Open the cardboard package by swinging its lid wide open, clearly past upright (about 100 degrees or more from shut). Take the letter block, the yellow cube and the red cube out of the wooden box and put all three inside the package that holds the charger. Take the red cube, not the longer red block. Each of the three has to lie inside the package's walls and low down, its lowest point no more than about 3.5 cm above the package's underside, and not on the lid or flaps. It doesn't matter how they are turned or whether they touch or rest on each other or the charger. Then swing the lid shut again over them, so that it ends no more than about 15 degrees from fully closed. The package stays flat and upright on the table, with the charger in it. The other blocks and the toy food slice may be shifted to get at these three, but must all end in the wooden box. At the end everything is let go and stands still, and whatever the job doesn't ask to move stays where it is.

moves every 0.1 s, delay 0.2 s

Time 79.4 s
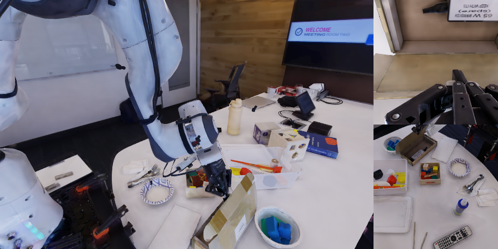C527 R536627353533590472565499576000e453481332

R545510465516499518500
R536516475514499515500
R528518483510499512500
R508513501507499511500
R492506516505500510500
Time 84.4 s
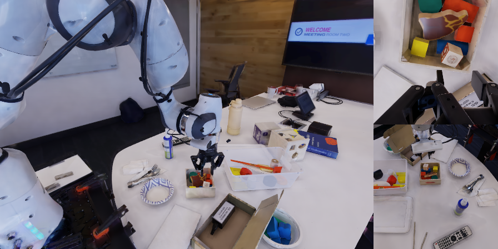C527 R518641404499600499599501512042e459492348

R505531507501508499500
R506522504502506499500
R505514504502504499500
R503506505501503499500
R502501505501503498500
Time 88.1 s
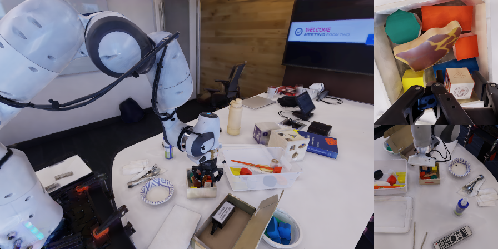C527 R521657402501600500599499485042e463504355

R495497498
R497497499
R498496499
R499496499
R500496499
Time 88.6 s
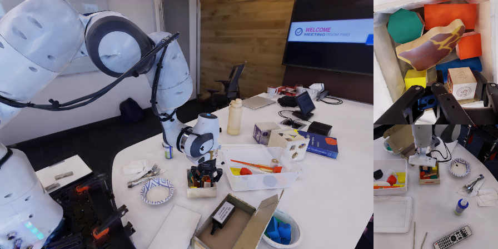C527 R520658402500600500599500484042e463504355

R500497499
hold
hold
hold
hold
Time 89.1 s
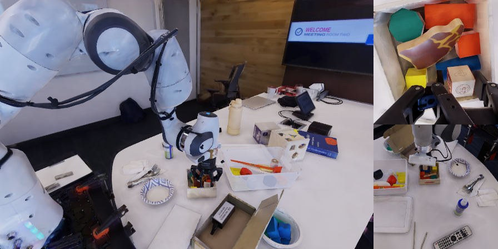C527 R520656402501600500599499484042e462503355

R500501500500500501460
R500501500500500501460
R500501500500499501461
R500501500500499501468
R500501500500499501469
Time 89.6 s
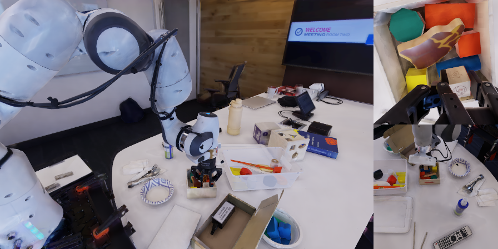C527 R520657402500600500599500484031e462503355

R500501500500499501469
hold
hold
hold
hold
hold
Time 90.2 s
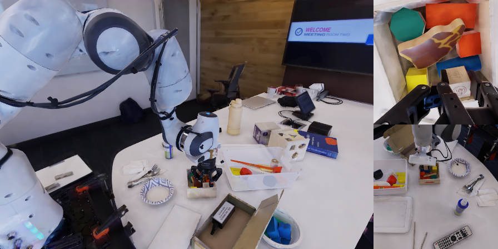C527 R520657402500600500599500485031e462503355

hold
R500488501
R498474501
R503456497500495499490
R508441491500489499490
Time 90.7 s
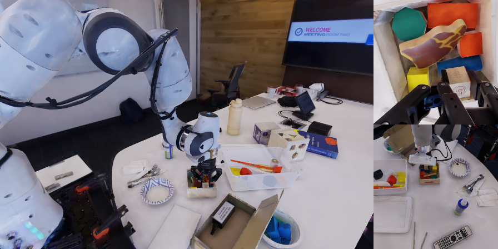C527 R520656402499600500599501485031e462501353

R521446469500473499490
R532458449500460500490
R540475433500451500490
R545488427500446499490
R549500431500443499490
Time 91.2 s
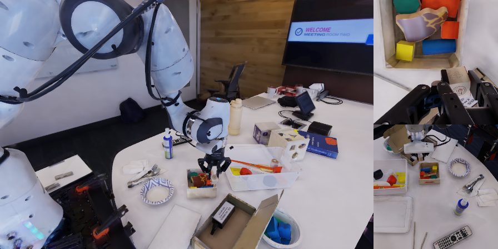C527 R530639392499600501598501519031e461494344

R551507439499442498490
R544525458499457498490
R537541474500472498490
R526552490499485499490
R519557499499492499490
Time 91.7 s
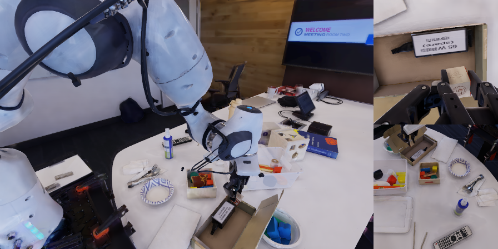C527 R545640366499600501570500571030e465499328

R515552502498496498490
R513545501498497497490
R512537501498497496490
R512532501498497495490
R512523501498498495490
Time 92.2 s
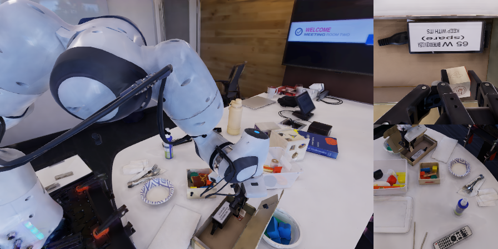C527 R547657366496600502567501575030e470512327

R511515501497498495490
R511509501497498495490
R511506501497498495490
R510505501497498495490
R509505501498498495490
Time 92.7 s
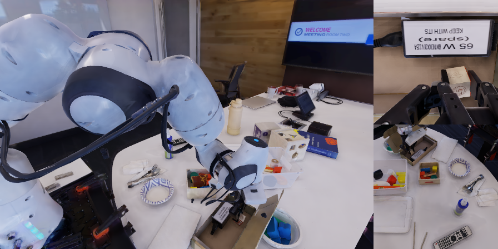C527 R547661366496600502566501575030e471517328

R507505501498499496490
R504504501
R502503501
hold
hold
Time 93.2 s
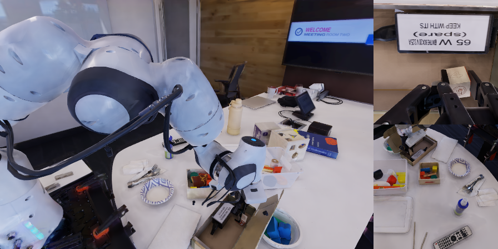C527 R549663366500600500565500576030e472518329

hold
hold
hold
hold
R499499500500500500515
R499499500500500500515
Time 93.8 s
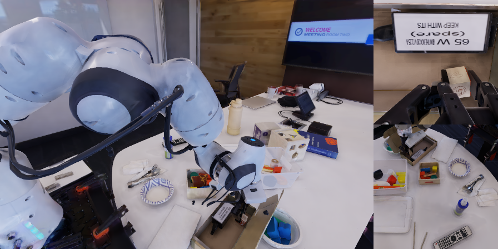C527 R550663366500600500565500576030e472518330

R499499500500500500515
R499499500500500500509
hold
hold
hold
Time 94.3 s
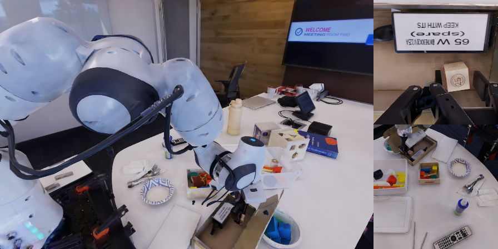C527 R550663366500600500565500576045e471517330

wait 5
R499486500
R499473500
R495453503
R488438506
R469441526503508504509
R451449543505516507509
R436467560507522509518
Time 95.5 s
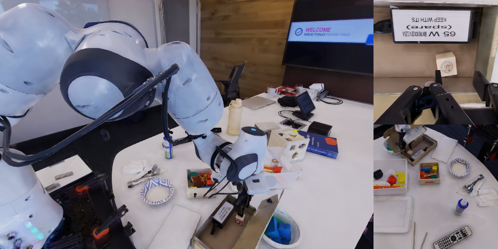C527 R552650369504600500566497575047e469510331

R429481568508526510510
R429492572508528509519
R433499573509529508511
R438504568509529507522
R444506564508528506513
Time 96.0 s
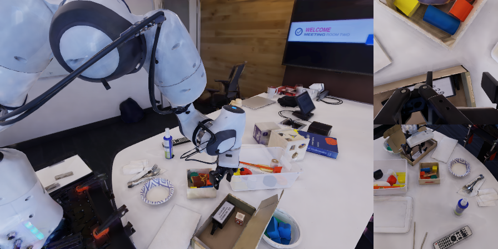C527 R530643395497599510586497551074e464499338

R457512547506522505511
R470516532504516504500
R484522516502510503500
R494527508502507502500
R499523503502505501500
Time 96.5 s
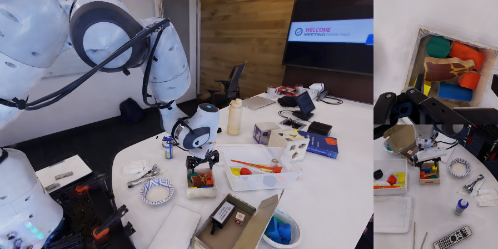C527 R514647414495598518596499529087e463499347

R502516503501503501500
R504509504
R505504505
R505502506
R504503505
